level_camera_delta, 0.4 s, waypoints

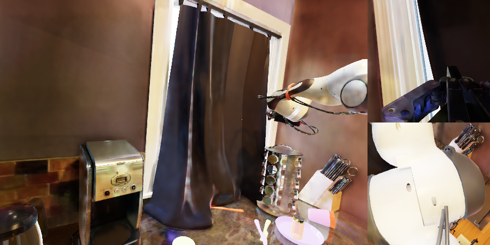R 552 37 1128, -6 46 89, -99 -16 1, 0. Camera 538, 1 10 100, 100 -8 0

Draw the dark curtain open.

R544494613518510509499
